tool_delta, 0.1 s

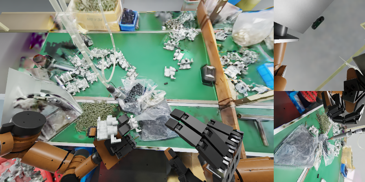R 100 351 -39, -78 52 35, -11 44 -89, 106, tips -93 -61 159, -144 -171 146, -122 -194 145, -38 -91 42, -19 -109 35. L -117 361 -11, -16 -97 16, 99 -16 2, 52, tips -90 65 155, -121 144 143, -86 151 146, -37 90 42, -18 109 35. Camera 658, -3 94 34, 100 3 0

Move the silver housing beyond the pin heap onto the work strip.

R500500500500500500499t500500500i500500500m500500500r500500500l500500500 L505534502480518502496t501499500i500500501m500500500r500500500l500500500
